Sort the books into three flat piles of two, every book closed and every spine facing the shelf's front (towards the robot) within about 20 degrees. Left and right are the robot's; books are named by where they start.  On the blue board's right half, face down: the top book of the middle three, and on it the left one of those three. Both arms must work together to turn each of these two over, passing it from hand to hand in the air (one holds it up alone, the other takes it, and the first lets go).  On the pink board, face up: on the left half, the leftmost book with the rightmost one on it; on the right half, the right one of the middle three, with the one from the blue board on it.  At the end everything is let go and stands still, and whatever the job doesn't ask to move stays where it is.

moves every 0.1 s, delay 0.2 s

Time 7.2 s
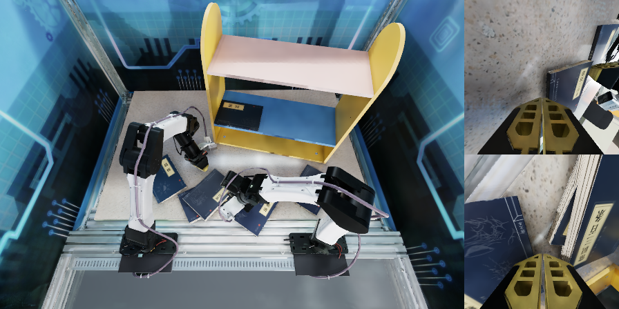C560 R503711323478595522430469564000 L471708350543578456556438445000

R492504509502501504500 L505511498
R493506508502501503500 L505512497
R494507508502501503500 L506513496
R495506506501501502500 L505510497
R497506505 L504508499
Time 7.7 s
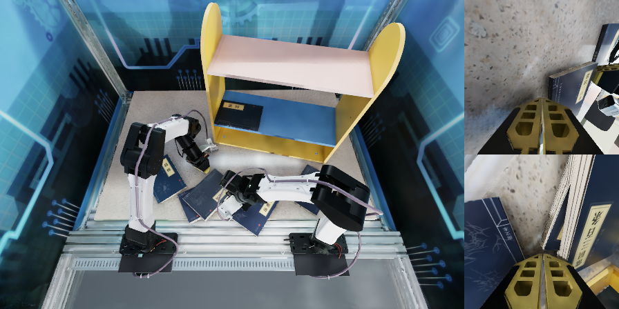C560 R501712324476594523431466564000 L472710349543579456556438445000

R498506504 L503507499
R499506503 L502507499
R499506503 L502506498
R499506503 L502506498
R500506503 L502505498
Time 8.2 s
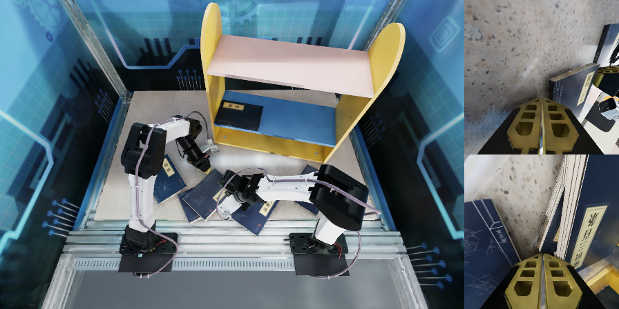C560 R500712325475594524431466564000 L473711349544579457556439445000

R502506501 L502503500
R503506500 L501503500
R503506500 L500503500
R503506499 L499503500
R504505499 L499502500
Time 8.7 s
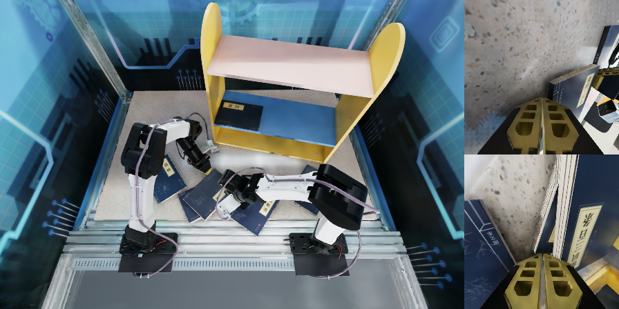C560 R500712326474593524432464564000 L473712349545578457557438446000

R503505499 L499503500
R503505499 L499502500
R503505499 L499503500
R504506499 L499503500
R503505499 L499502500
R503505499 L499502500
R500501501501500500500 L499502500
R497497503502500502500 L499502500
R495497504502500502500 L500501499
R494497506503501503500 L501500498499500499500
R492497507504501504500 L502499496498500499500
R491497509505501504500 L503498495497500498500
R491497509505501504500 L504497493496499498500
R491497509505501504500 L505496491495499497500
R491497509505501504500 L505496492495499497500
R491497509505501504500 L505496492495499497500
R491497508505501504500 L504496492495500498500
R491497508505501504500 L505496492495500497500
R491497509505501504500 L504496492495500497500
R491497509505501504500 L505496492495500497500
R491497509505501504500 L505496492495500498500
R491497509505501504500 L504496492496500498500
R491497509505501504500 L504496492496500498500
R491497508504501504500 L504496492496500498500
R491497509505501504500 L504496492496500498500
R491497509505501504500 L504496492496500498500
R491497509505501504500 L504496492496500498500
R491497508504501504500 L507488485492500497500
R491497509504501504500 L510481479489500496500
R491497509505501504500 L510478479489500496500
R491497509505501505500 L511476479488499496500
R491497509504501505500 L511473478488499495500
R491497508504501504500 L511470478488499495500
R491497508504501505500 L512468479488498495500
R491497508504501505500 L513465479488496494500
R491497509504501505500 L514463479487495493500
R491497509504501504500 L515461479487494492500
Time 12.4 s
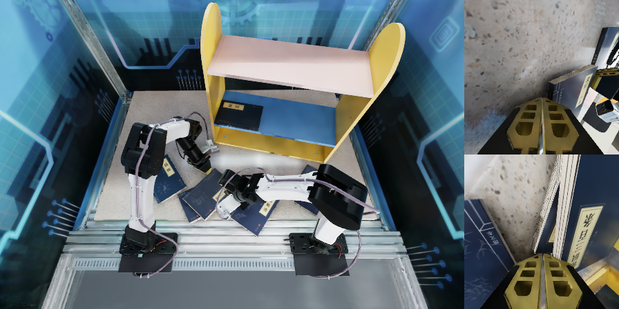C560 R500712326474593524432464564000 L473711349546578456557437447000

R491497508504501505500 L515458479487493492500
R491497508504501505500 L515457480487492492500
R491497508504501505500 L516455480487492491500
R491497509504501505500 L516455479487491491500
R491497508504502505500 L516456479488492491500
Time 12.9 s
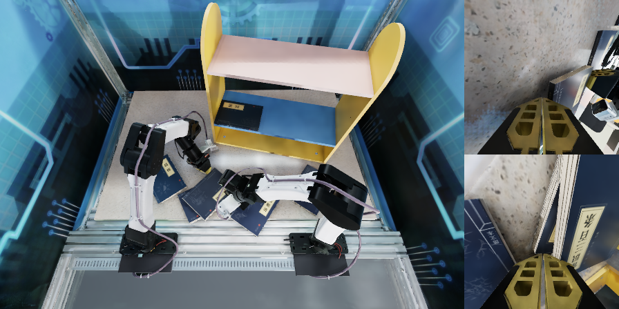C560 R500712326474593524431464563000 L474709349548576456558435451000

R491497508504502505500 L515457479488492491500
R491497508504501505500 L515458478488492490514
R491497508504501505500 L515459478488492489506
R491497508504501505500 L516460478487492488505
R491497509504502505500 L518462477487493488500
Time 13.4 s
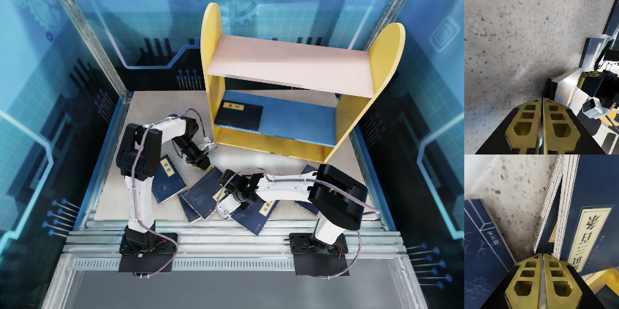C560 R500712326474593524431464563000 L474705349554574459559432457007

R491497509504502505500 L516464478487493488506
R491497509504502505500 L516465478487494488506
R491497509504502505500 L516466478487494488507
R491497509504502505500 L515468478488494488505
R491497509504501505500 L515470477488495489506
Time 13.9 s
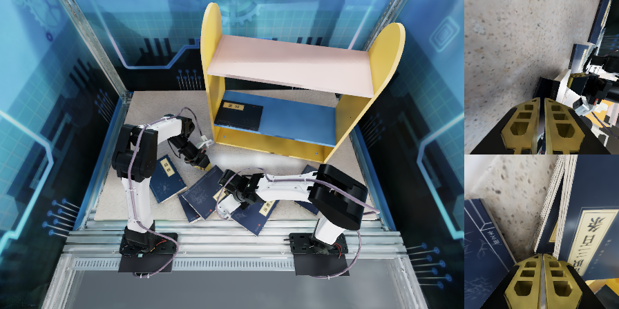C560 R500712325474593524431464563000 L475701349562568460557426463008

R491497509504501505500 L514473478489495490505
R490497509504501505500 L513477479490496491507
R490497509504502505500 L509481481492497494505
R493497507504501504500 L503482492497496494506
R496497505503501503500 L499482501501495493500
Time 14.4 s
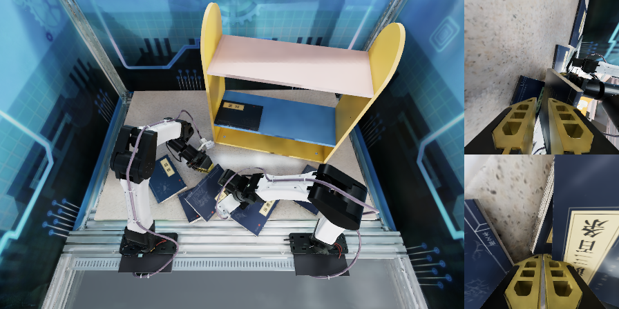C560 R498712327472593526432462563000 L480696342572553455548415478018

R498498503 L497483503502495492506
L497484504503495491500
L495485505504495491507
R502499499 L494486504504495491505
R502499498 L495486504504496490508
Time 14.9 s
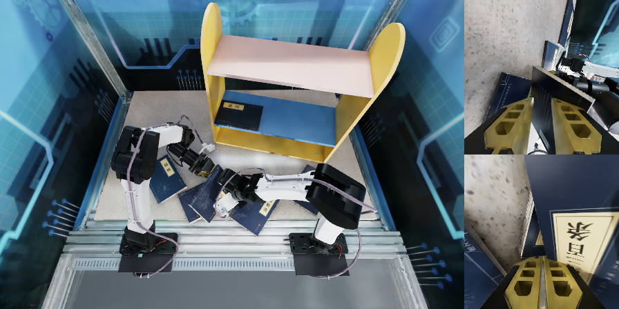C560 R497712328470591528434458562000 L482694339579541455540409487027

R502499498 L496485503504497488506
R502499498499500499500 L496487503503498489508
R503499497 L495491502500498491505
R504500496498500498500 L494494503499498496507
R504500495498500498500 L493494505500498499505
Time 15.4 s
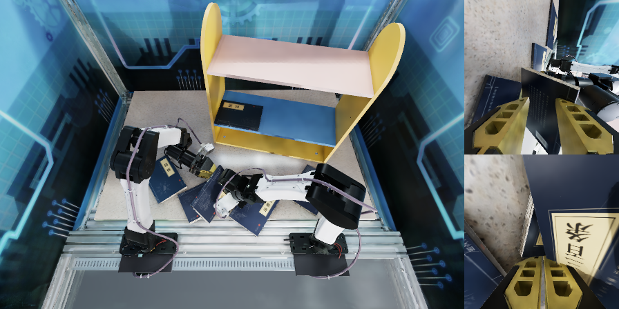C560 R497712328470591529434459563000 L483691338586528458527404490039

R505501495498500497500 L493491507503498500509
R506501494497500497500 L492491508504498500507
R506501494497500497500 L492492508505499501509
R506501494497500497500 L492494508506499502506
R506501494497500497500 L492495508506500502500
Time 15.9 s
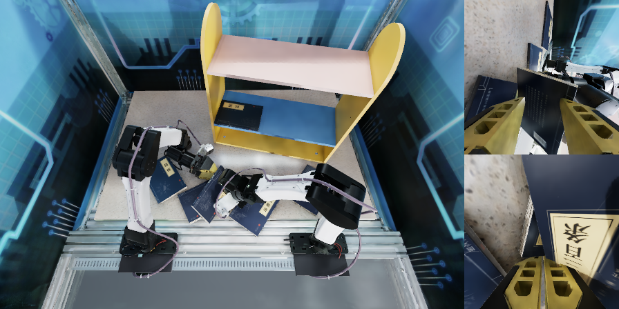C560 R497712328470591529434459563000 L484690338588524459524403494053

R506501494497500497500 L492495507506500502500
R505501495498500498500 L492495508506500502500
R505501495498500498500 L492495508506500502500
R504501495498500498500 L492495508506500502500
R503501496 L493495507506500502500
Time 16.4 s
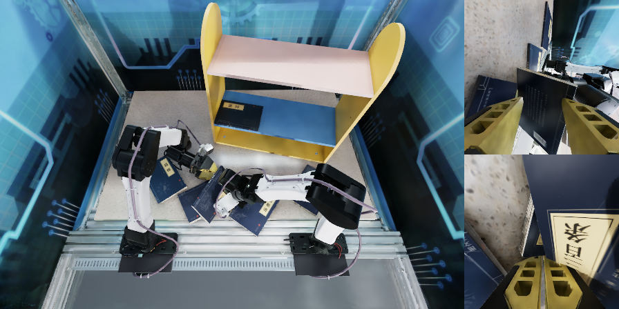C560 R497712328471591528434459563000 L483690339588524459524403494055

R502501497 L495496503505501502500
L497497500504502502500
L499497499503502502500
L499497499502501502500
hold
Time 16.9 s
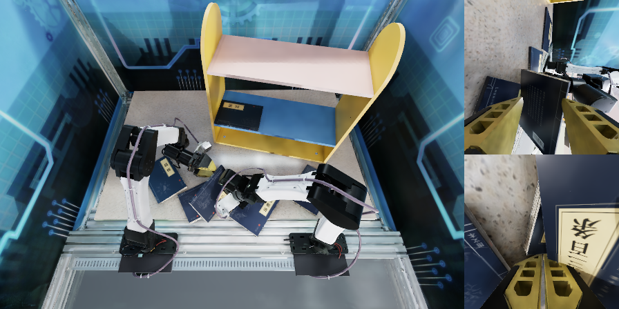C560 R498712327472592528434461564000 L482689341588527460525404490055

hold
L500502499
L501502499
L501502499
L501502499
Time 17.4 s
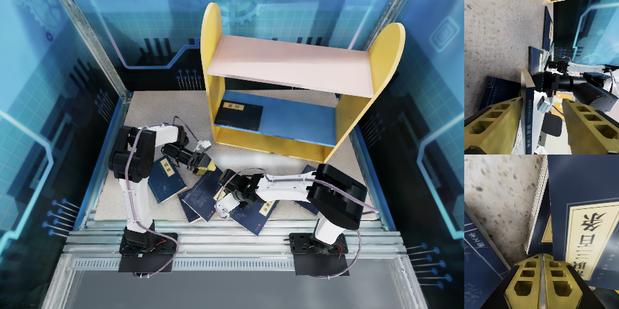C560 R498712327472592528434461564000 L481688340587528460526404488056

hold
hold
hold
hold
hold
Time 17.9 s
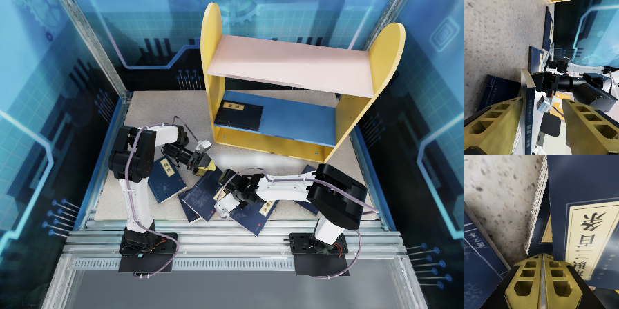C560 R498712327472592528434461564000 L481688340587528460526404489056

hold
hold
hold
R499500501 L503505499502504502494
R499500502 L505511498504508505494
R497500503 L507516497505511508489
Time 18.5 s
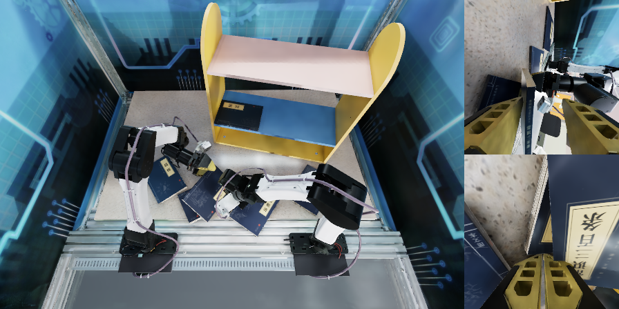C560 R499712327472592527434461564000 L481689340587529460526404489054

R496500504 L508520497506513510492
R495500504 L508524497506514511489
R493500504 L507527497506514512493
R493500504 L504523499504511510495
R492500504 L502519500503508508500
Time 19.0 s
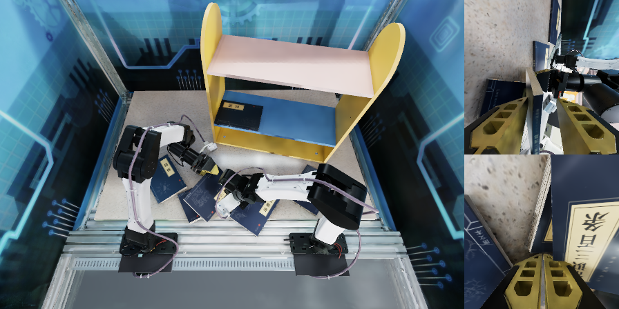C560 R499712327474593527433463564000 L485693338578539451532408478037

R496496501 L500514502501504506475
R499493497 L500511502500503504475
R504487494 L501509502500502503476
R508480492 L502504501498501501487
R508472491502500503500 L503488500494499499492
